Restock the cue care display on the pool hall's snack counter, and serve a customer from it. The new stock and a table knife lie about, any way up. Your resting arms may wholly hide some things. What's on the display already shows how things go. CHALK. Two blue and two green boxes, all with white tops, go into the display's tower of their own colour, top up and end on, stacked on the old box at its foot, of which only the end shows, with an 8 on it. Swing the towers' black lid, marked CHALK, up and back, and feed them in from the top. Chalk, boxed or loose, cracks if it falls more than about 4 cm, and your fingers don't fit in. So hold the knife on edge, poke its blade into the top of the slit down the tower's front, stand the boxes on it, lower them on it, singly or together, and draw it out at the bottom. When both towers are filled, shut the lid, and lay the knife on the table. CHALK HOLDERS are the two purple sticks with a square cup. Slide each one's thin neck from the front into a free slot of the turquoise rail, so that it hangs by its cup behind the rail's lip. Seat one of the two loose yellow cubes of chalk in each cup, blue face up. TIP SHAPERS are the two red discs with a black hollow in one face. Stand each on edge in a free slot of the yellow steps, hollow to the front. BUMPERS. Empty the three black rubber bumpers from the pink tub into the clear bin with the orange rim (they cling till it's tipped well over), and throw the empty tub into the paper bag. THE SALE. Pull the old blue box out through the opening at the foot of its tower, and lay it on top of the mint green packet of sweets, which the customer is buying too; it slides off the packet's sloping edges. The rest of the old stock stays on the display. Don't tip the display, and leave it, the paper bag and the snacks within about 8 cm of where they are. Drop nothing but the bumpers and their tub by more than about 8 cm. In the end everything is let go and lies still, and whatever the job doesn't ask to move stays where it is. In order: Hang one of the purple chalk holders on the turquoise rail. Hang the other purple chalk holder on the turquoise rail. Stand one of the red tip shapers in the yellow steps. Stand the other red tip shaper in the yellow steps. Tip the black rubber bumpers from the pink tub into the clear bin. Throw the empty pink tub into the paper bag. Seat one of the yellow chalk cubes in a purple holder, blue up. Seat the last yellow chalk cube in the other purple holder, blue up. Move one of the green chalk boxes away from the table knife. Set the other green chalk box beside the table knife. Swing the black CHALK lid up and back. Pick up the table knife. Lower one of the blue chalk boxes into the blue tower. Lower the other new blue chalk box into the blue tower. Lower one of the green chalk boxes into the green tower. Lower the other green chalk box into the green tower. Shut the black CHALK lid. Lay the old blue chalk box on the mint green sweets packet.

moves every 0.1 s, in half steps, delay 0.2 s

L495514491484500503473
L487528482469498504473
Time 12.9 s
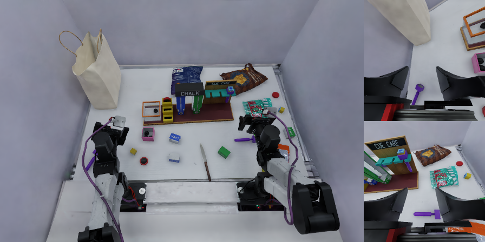C561 R583708375497515599599512501081 L418709359478529593588548506080

L480530478457498506480
L473514479454498506500
L471494483458498507500
L471492483457500506500
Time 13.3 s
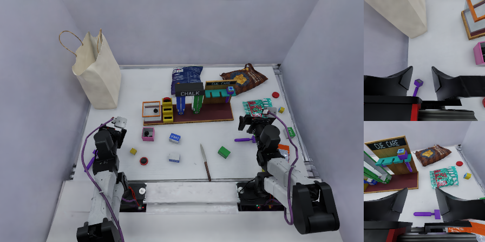C561 R583708375497515599599512501081 L416715357478544587587549498053

L476496482456502505500
L476498479454502503500
L477496477455502500500
L476496476456502499500
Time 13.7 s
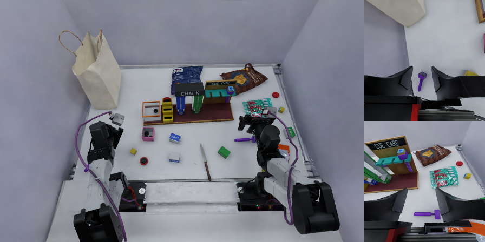C561 R583708375497515599599512501081 L412717354476565572587548486053

L475494474456502499500
L475494474456504496500
L479498473454506493500
L479496473455506492500
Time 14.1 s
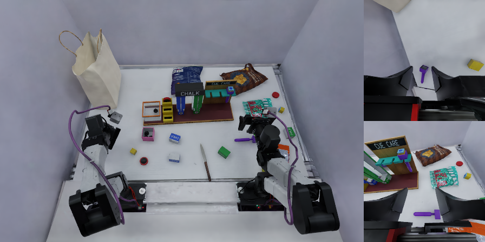C561 R583708375497515599599512501081 L408719351477581554587542475053

L480496475457506490500
L482494476457506488500
L478492482460508488500
L477488486461508486500
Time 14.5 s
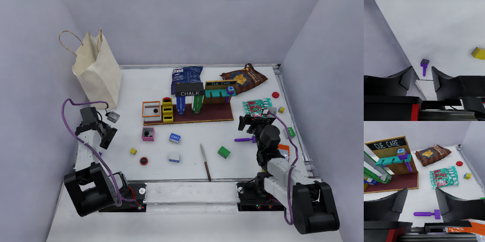C561 R583708375497515599599512501081 L405720348481592534588531465053

L478494485464508484500
L480502480463506482500
L483514481467504481500
L487518482470504481500
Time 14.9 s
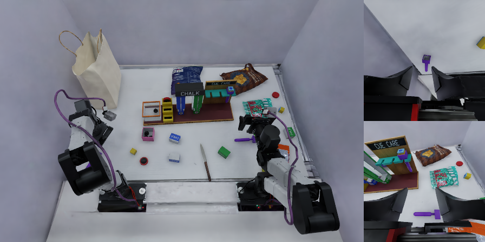C561 R583708375497515599599512501081 L400721347487598516589519459053

L494510487481502485500
L501506489487502488500
L506502489492502491500
L506504489494502490500
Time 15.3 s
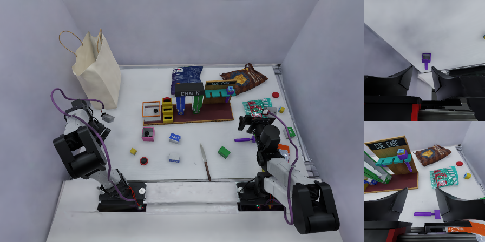C561 R583708375497515599599512501081 L398726345493600503590508457053

L508506488494500490500
L508508485494500490500
L509510484492500491500
L509512484492500491500
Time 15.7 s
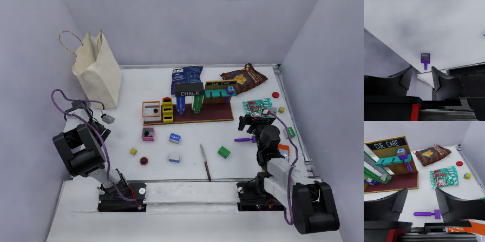C561 R583708375497515599599512501081 L397727345494600501590506456053

L511510485494500490500
L511508485495500491500
L509504486495500491500
L509504486496500493500
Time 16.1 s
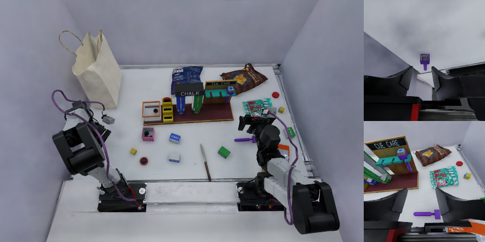C561 R583708375497515599599512501081 L398728344495600499590504456053

L511504488496500493500
L511502488496500493500
L509502489496500493500
L508502491498500494500
L506500492
L505500493
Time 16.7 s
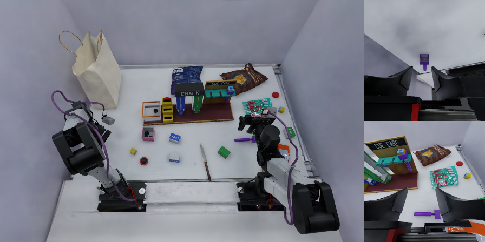C561 R583708375497515599599512501081 L398729344497600499590502456053

L504500496
hold
hold
hold
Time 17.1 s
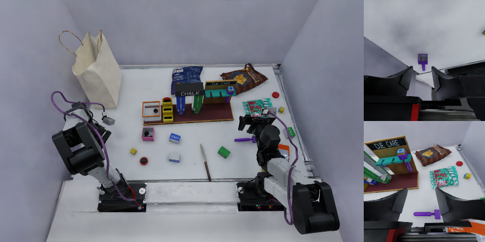C561 R583708375497515599599512501081 L399729343498600498590500456053

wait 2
L496514504
L494528505503498503500
L491538508
L489532512505498503500
L488526516507498505500
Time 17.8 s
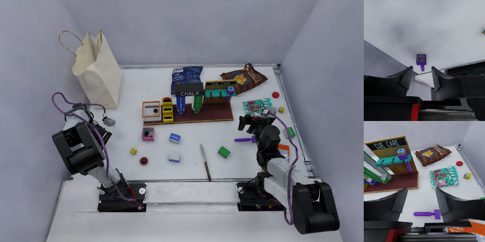C561 R583708375497515599599512501081 L399731342499600496590499456053

L488520513507498505500
L491522511504498504500
L491522508
L493522507
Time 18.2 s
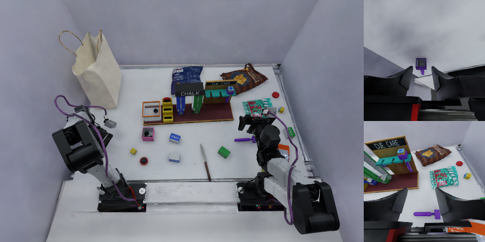C561 R583708375497515599599512501081 L399735342499600497590499456053

L494520505503498503500
L493518504
L493514507
L491508508
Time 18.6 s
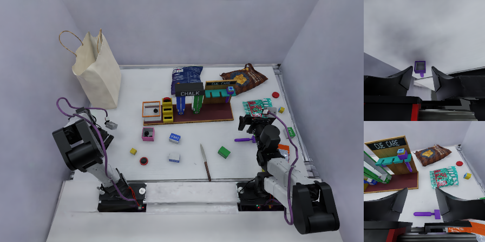C561 R583708375497515599599512501081 L400738341499600496590499456053

L491504508
L491504508
L491504508
L493504507
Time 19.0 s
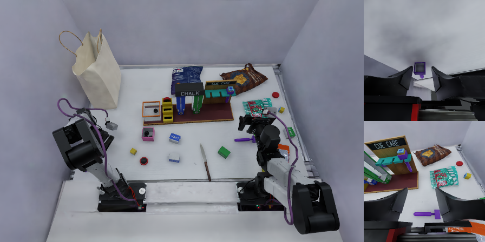C561 R583708375497515599599512501081 L400738341499600496590499456053

L493502507
L496502504
L496500501
hold
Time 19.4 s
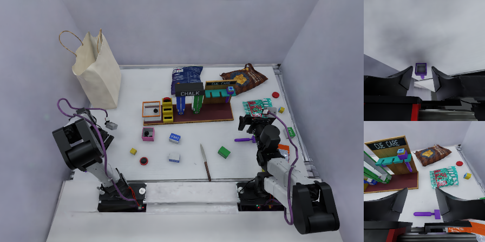C561 R583708375497515599599512501081 L399739342499600498590500456053

hold
hold
L500500500497500500464
L500500500497500500464
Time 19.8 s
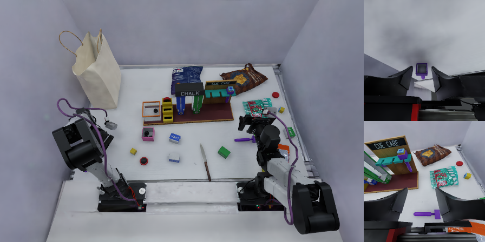C561 R583708375497515599599512501081 L399739342498600498590501457053

L500498500497500500474
L500498500500500500488
L500498500500500500488
L499498501500500500488
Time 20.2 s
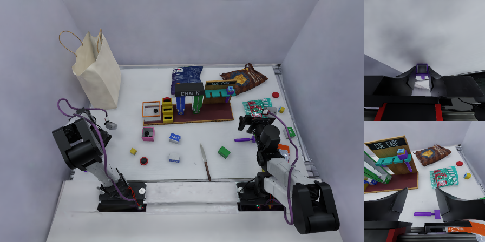C561 R583708375497515599599512501081 L399739342499600497590500457030

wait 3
L498498504
L498498504
L498498504
L498498504
L498498504
L499498501
hold
L497484503501498501490
L496468504500494503490
L503444527511496512490
L511424549521498521490
L538426557527504524490
L557432561527510524490
L557454546522506518490
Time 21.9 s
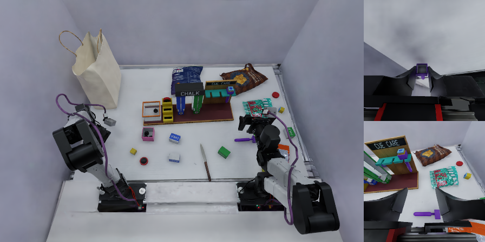C561 R583708375497515599599512501081 L400731348492600504590509457030

L557462540522504518490
L556462541524504518490
L554460543527504519490
L562458546532506517490
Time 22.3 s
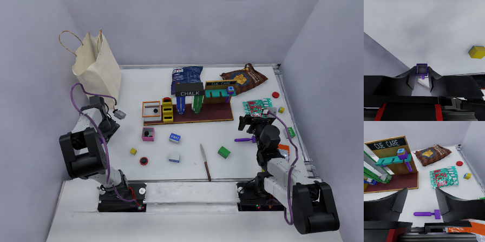C561 R583708375497515599599512501081 L410725355485598513585519452030

L561456545533504516490
L561456545533502516490
L564454545537502515490
L565452546539500514490
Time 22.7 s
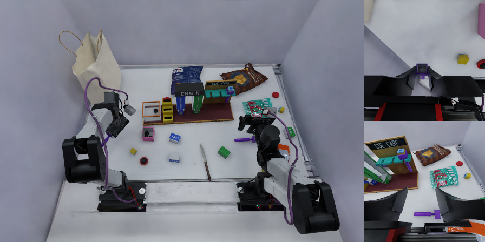C561 R583708375497515599599512501081 L419721360481595524581529449030

L565448546542500511490
L568446546545500508490
L571442547548498506490
L574440550551498503490
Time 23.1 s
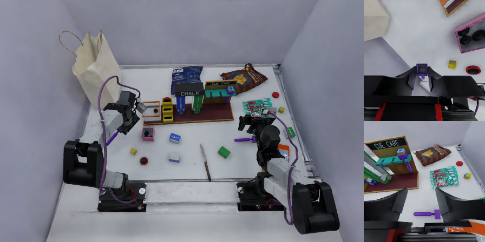C561 R583708375497515599599512501081 L432716365477590537575541448030

L578438548552496499490
L579436547554496495490
L579434547554496492490
L584432546554494489490
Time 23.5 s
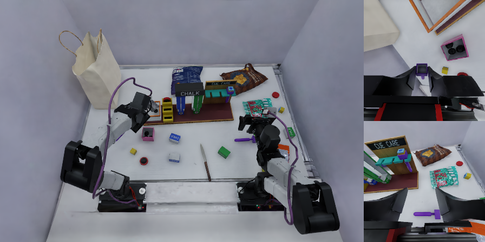C561 R583708375497515599599512501081 L444712368477582552572550452030

L587430546556492485490
L590432543555492483490
L590438541554492479490
L591442536552490478490
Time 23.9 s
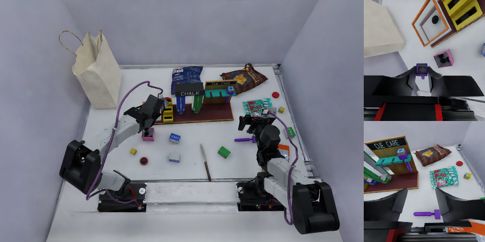C561 R583708375497515599599512501081 L457706371481572566572556460030

L590448535549490477490
L594448534548490473490
L597448534548488470490
L593448532547488469490
